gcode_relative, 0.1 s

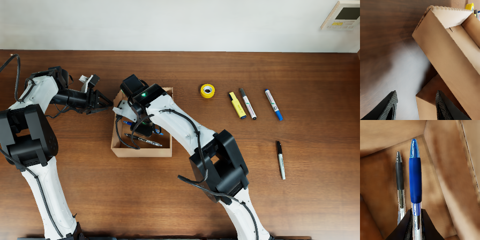R 376 93 70, 11 23 -97, 94 -33 3, 9. L 468 231 48, 11 -78 -61, -8 -62 78, 40. Camera 44 -31 835, 43 0 -90, 1 -100 1

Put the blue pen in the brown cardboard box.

T1 G91 G1 X0.1 Y-0.1 Z-2.5 A0.0 B0.0 C0.0 S0.0
T2 G91 G1 X0.0 Y0.0 Z0.0 A0.0 B0.0 C0.0 S40.4
